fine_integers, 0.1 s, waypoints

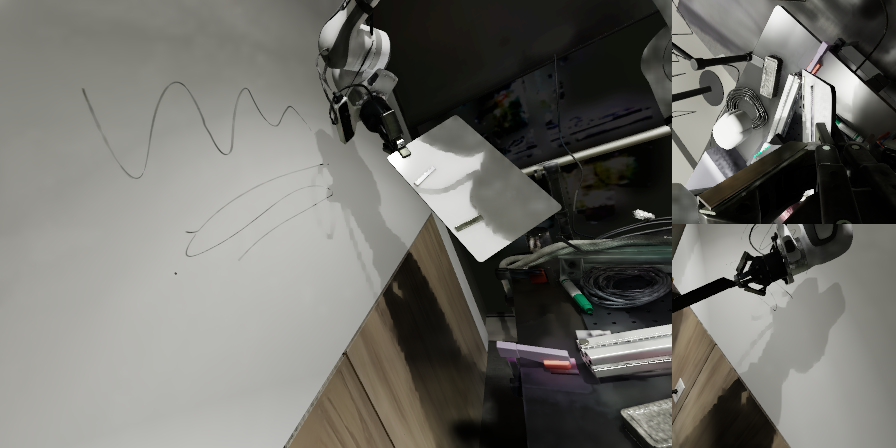R 442 -33 421, -36 47 -81, 49 -64 -59, 4. Camera 225 594 462, 60 -78 -18, -76 -49 -43
44243,-3345,42109,-23958,-8166,2683,374

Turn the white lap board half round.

44262,-3331,41040,-23963,-8180,2727,45
